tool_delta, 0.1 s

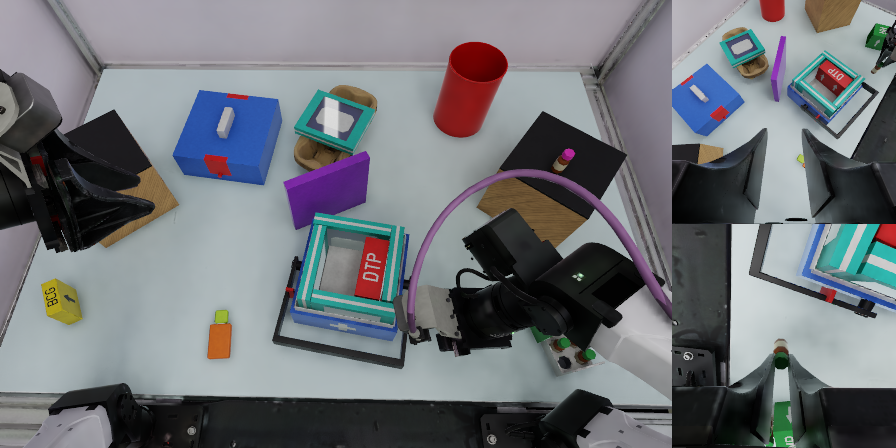R 162 606 130, -45 89 -5, -13 -1 99, 14. L -218 373 230, 76 38 52, 57 0 -82, 36. Camera 707, -1 89 45, 100 1 0

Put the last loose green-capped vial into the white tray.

R462479457479498552486 L500500500500500500501
